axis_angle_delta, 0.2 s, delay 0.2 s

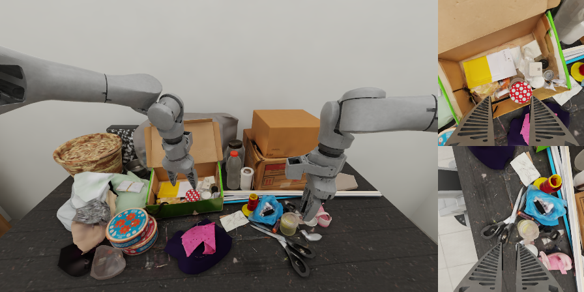R 271 -260 170, 0 0 -100, 98 -18 0, 28. L 402 157 170, 22 -1 -98, -23 -97 -4, 77. Base. Camera -119 26 649, 87 0 -50, 0 -100 1

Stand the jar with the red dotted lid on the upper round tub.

right position: 0.0 0.0 0.0; rotation: 0.02 1.00 0.05 0.1; gripper: 2.9
left position: -0.3 -2.7 -3.0; rotation: -0.05 -0.03 1.00 8.2; gripper: 7.8
base: 0.0 0.0 0.0
